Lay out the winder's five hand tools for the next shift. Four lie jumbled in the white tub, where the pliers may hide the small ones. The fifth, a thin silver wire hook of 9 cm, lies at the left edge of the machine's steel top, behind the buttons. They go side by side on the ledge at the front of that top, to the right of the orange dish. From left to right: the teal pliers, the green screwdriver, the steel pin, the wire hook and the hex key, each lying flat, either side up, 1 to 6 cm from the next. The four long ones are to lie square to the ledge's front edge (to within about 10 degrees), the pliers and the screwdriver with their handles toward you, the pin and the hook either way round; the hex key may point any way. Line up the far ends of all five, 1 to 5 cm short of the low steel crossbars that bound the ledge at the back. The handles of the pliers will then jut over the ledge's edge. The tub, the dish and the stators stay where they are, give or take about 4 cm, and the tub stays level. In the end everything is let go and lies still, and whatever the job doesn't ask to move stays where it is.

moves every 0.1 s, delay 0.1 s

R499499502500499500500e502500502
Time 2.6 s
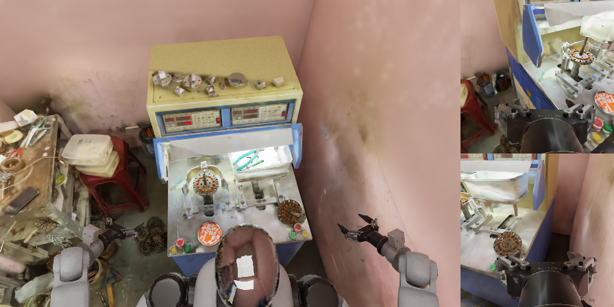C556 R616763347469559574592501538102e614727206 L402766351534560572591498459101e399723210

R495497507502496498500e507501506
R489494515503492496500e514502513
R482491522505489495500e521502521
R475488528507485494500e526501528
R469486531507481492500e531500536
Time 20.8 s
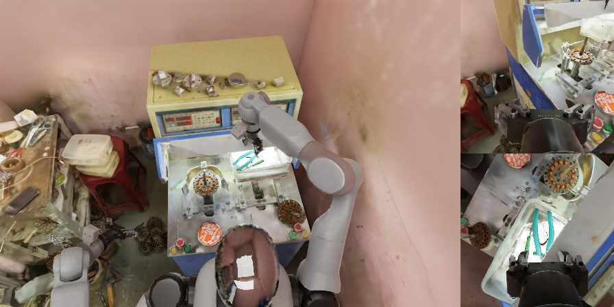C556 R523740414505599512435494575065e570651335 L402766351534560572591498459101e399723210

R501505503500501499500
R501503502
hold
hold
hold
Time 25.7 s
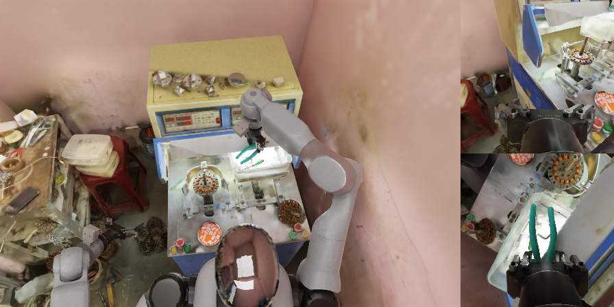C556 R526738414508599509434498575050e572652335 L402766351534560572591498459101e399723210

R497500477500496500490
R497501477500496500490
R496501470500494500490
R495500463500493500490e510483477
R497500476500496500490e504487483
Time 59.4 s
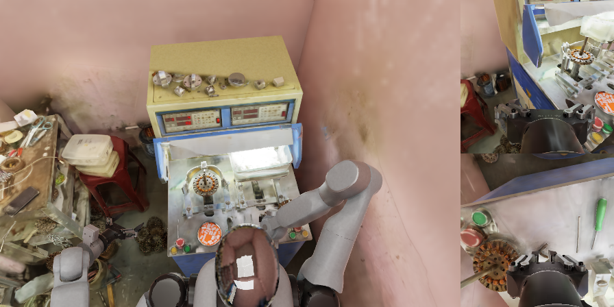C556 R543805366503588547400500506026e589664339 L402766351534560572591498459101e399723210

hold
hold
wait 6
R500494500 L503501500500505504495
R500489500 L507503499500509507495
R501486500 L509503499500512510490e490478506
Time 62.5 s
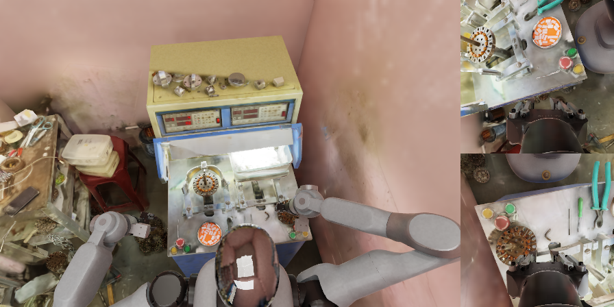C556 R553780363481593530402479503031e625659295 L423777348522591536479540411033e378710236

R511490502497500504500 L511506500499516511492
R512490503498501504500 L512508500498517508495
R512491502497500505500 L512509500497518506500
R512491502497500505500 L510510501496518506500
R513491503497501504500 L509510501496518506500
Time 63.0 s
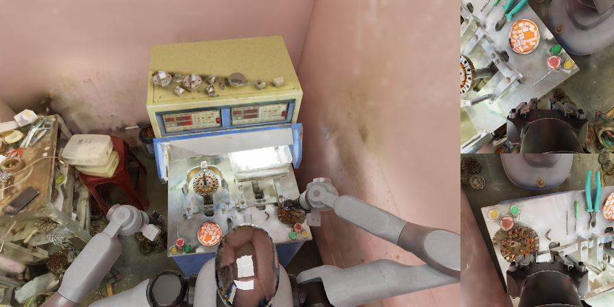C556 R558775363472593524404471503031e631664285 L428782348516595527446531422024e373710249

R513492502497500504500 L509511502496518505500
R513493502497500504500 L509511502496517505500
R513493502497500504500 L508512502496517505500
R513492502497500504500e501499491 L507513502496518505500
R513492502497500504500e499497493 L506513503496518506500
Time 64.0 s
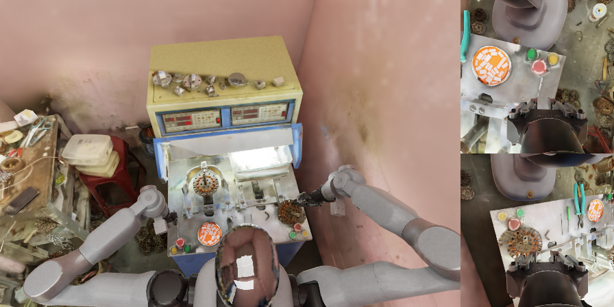C556 R568768363457589513410456504031e620649281 L436793350507600506405509469024e369713280

R503501500e483486505 L503507501498509503500
R502500500e479483507 L505508501498509502500
R504501499 L502506501498507502500e502494515
R503501500 L501503501498504502500e501493510
Re481487507 L500504500499504502500
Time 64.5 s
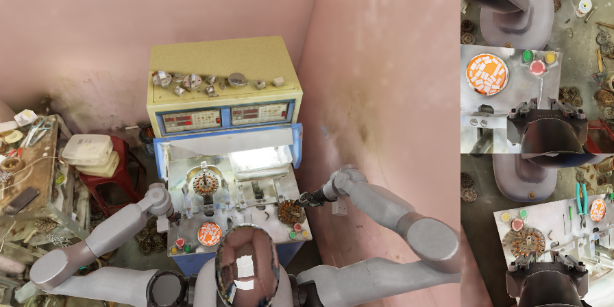C556 R570768363458590513410457505031e613644284 L438796350504600502402504483024e370713288

Re474483509 L501504500499505502500
R504502499 L502505500498506502500
L502505501498506502500
Re482490507 L501503500499503501500
Re482489507
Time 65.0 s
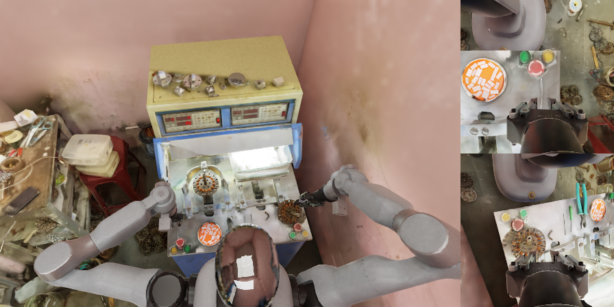C556 R570768363457590513410456505031e609641286 L439798351501600500400501491024e371713292

hold
hold
hold
hold
hold
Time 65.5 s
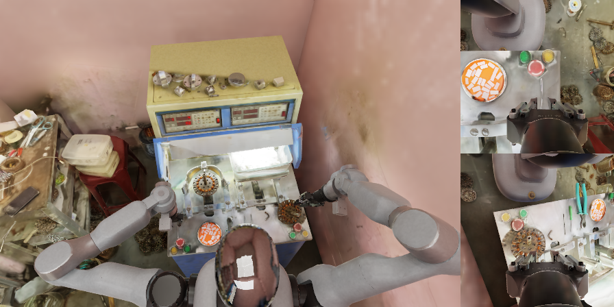C556 R570768363458590513410457505031e606639287 L439798350500600500400500492024e371713293

hold
hold
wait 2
L500507501
L501513501
L502513500
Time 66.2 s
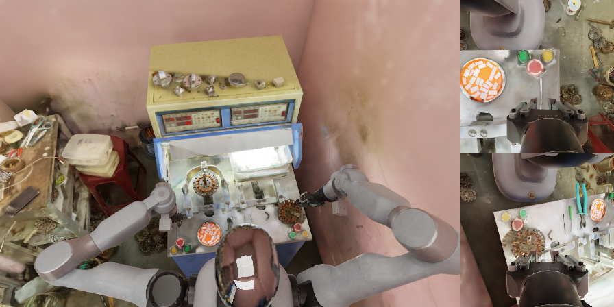C556 R570768363458590513410457505031e605639287 L438800351500600500400500492024e371713293

L502510500
L501508501
L501506501
L501505501e501494503
L501504500e501493503
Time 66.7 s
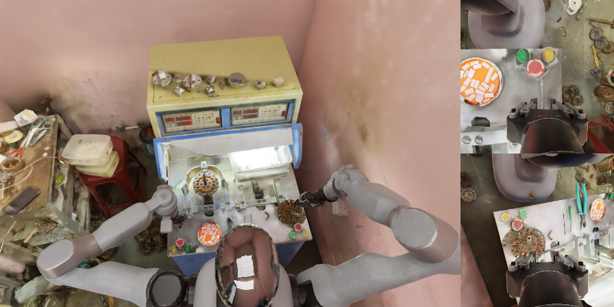C556 R570768363458590513410457505031e605639287 L439804350500600500400500492024e371714294

L500504500
L501504501
L502502502
L501502501500499500492
L501503501500499500492
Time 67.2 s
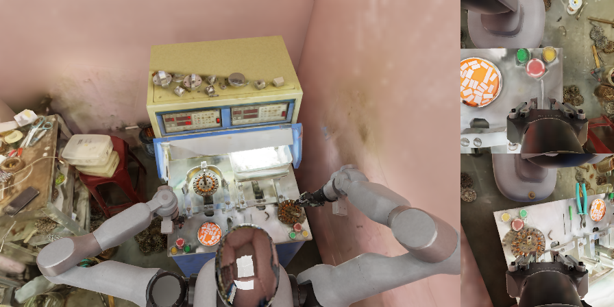C556 R570768363458590513410457505031e605639287 L439806351500600500400500492022e371712295

L500503500500500500488
L498503500500500500492
L498503500500499500493
L498503499e501494502
L497503499499499501493e501494502
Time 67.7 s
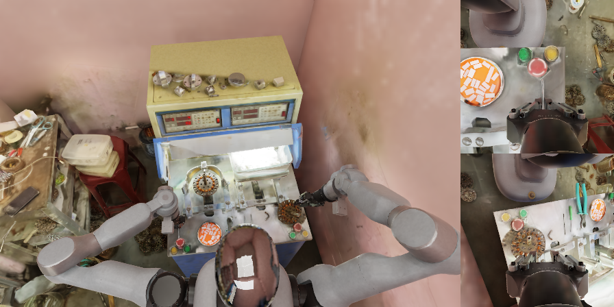C556 R570768363458590513410457505031e605639287 L440806351501600500400501492007e372712295

L497502499499500501495
L498502499
L498502499
L498502499
L498502499
L498502499
L498502499
L498502499
L498502499
L498502499
L498502499
L498502499
L498502499
L498502499
L498502499
L498502499
L498502499
L498494498
L498485498
L503476495
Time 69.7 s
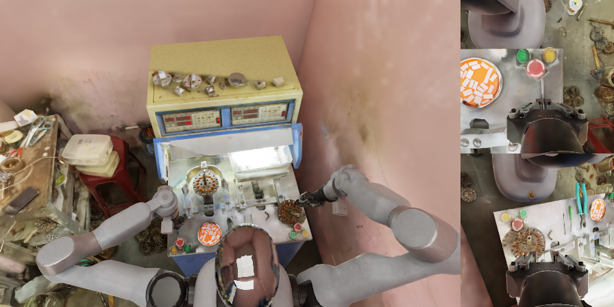C556 R570768363458590513410457505031e605639287 L439805350500600499400500492005e371710294

L506473490
L507472485
L508473482
L505484491
L503495498
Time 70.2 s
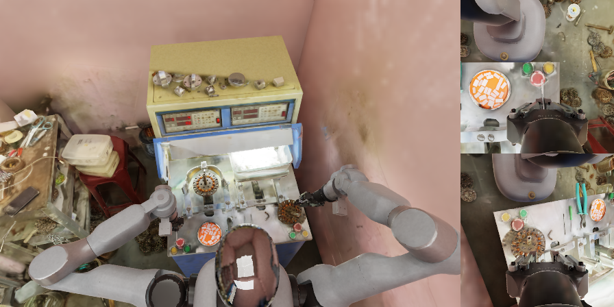C556 R570768363458590513410457505031e605639287 L441792344500600499400500492005e371709290

hold
hold
L515499503
L529500505500499499497
L537500506
L536500506500500498497
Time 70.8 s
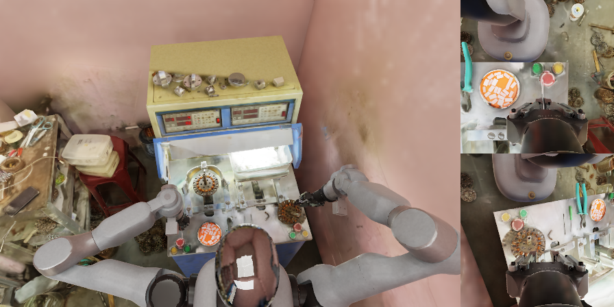C556 R570768363458590513410457505031e605639288 L449792344501600499400501491005e373707298

L536500507e515482538
L535501507e518478539
L534501506501500499497
L535501506
L521500504
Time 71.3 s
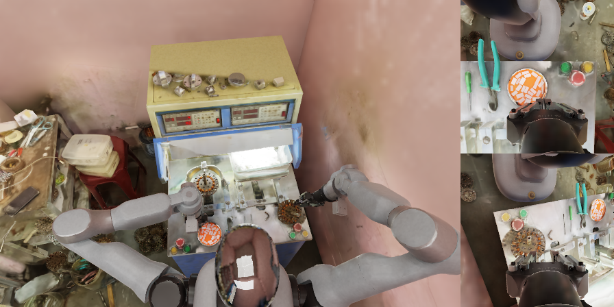C556 R570768363458590513410457505031e605639288 L467792347503600500400503490005e382700318

L522500505500500499497e517482521
L531500506500499498497e524478528
L535500507
L520501504
L522500505500500499497
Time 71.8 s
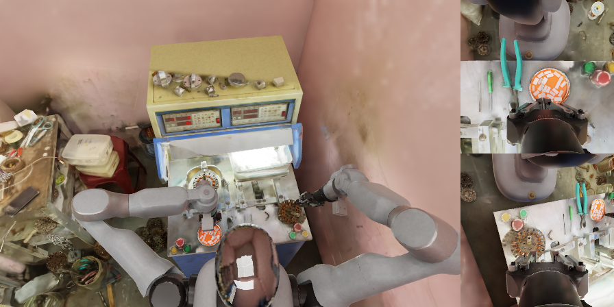C556 R570768363458590513410457505031e605639288 L481792349504600500401504490005e393693332

L531500507500499498497e526487523
L537500508e532485526
L520500506
L521500505500499499497
L531500506
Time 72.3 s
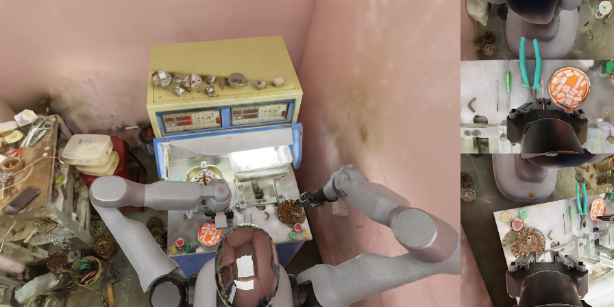C556 R570768363458590513410457505031e605639288 L494793351506600500401506490005e405690341

L538500507501500498497
L523500506
L522500505e519494510
L531500506500499498497e528495514
L537500508
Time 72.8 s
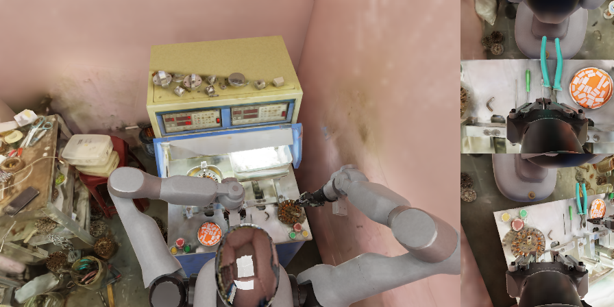C556 R570768363458590513410457505031e605639288 L508793352508600500401508489005e417689349

L522500506
L523503506
L530506507500499498497
L531505506
L523509507
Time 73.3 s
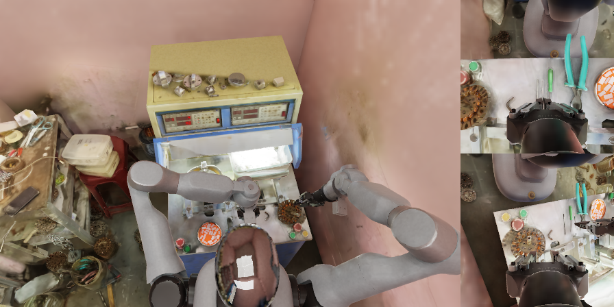C556 R570768363458590513410457505031e605639288 L522795355510600500401510489005e430690355

L520513506
L516513505
L511508504
L508507504e505513504
L507508504e504516504
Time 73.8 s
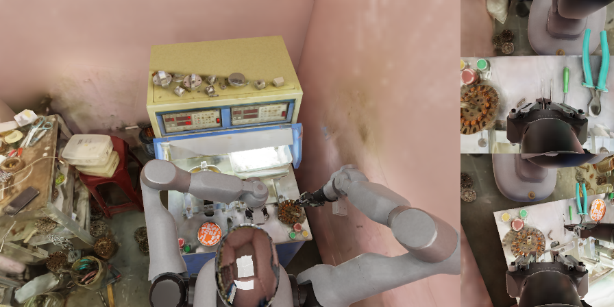C556 R570768363458590513410457505031e605639288 L530800357510599500401510489005e438694358

L507508502
L506506502
L505505502
L504504502
L503504502e499511501
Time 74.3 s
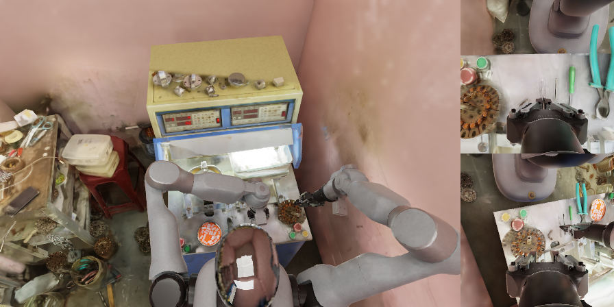C556 R570768363458590513410457505031e605639288 L532803357510599500401510489005e440699359

L502504501e498513501
L501504500
L501503502
L501502502501499500514
L501501501501499500510
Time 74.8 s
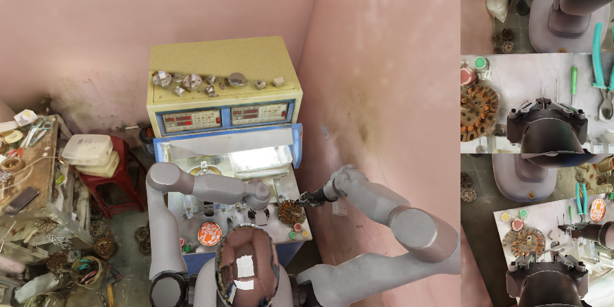C556 R570768363458590513410457505031e605639288 L533805357510599501401510489005e440702360

L501500500500500499506
hold
hold
hold
hold
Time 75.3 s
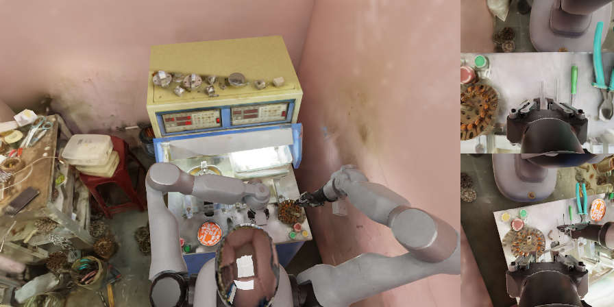C556 R570768363458590513410457505031e605639288 L533805358511599501401511488013e439702360

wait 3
L498488500
L496476499
L484469498501500500505
L472469495500500500505
L462468492500500500510
L458467491500500500507
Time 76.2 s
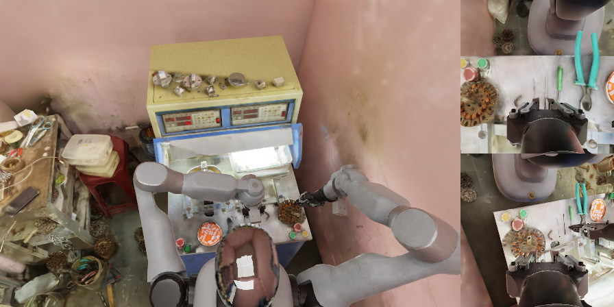C556 R570768363458590513410457505031e605639288 L524793356511599501401511488018e429695355

L456467489500500500511e457471471
L456466489500500500508e458469467
L456467490501501501511
L455468490500500501508
L463472491500500500509
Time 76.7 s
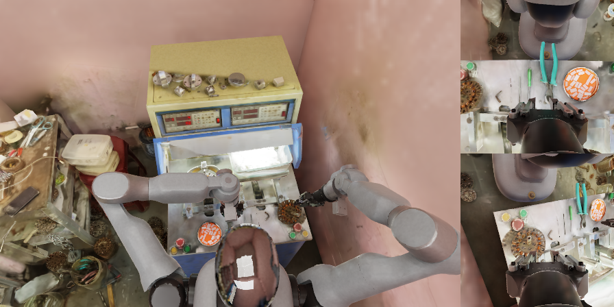C556 R570768363458590513410457505031e605639288 L502776352510599501401510488033e407684341

L470477494500500500505e474483466
L485488496e489484480
L495497500
hold
hold
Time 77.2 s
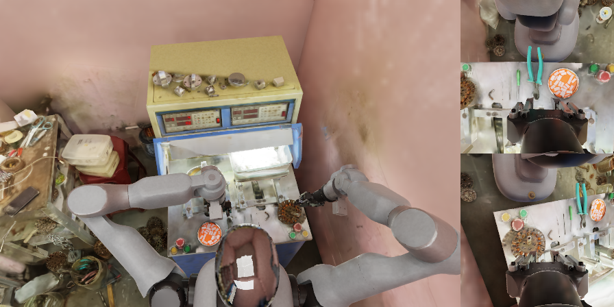C556 R570768363458590513410457505031e605639288 L492768350510599501401510489039e398679330

hold
hold
hold
hold
hold
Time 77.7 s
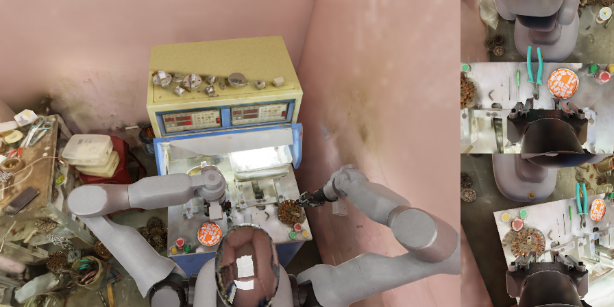C556 R570768363458590513410457505031e605639288 L492768350510599501401510489039e398679330

hold
hold
hold
hold
hold
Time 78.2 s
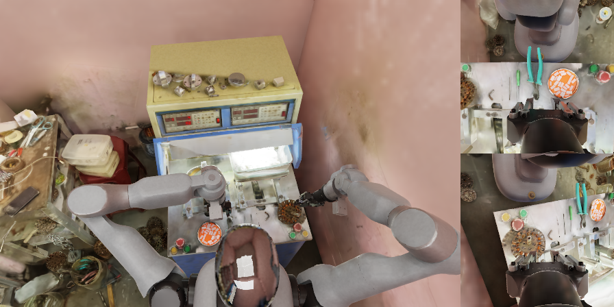C556 R570768363458590513410457505031e605639288 L492768350510599501401510489039e398679330

hold
hold
hold
hold
hold
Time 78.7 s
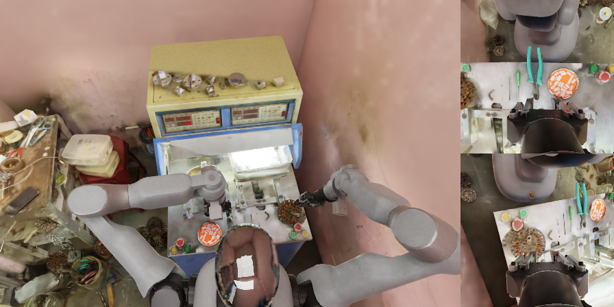C556 R570768363458590513410457505031e605639288 L492768350510599501401510489039e398679330

done
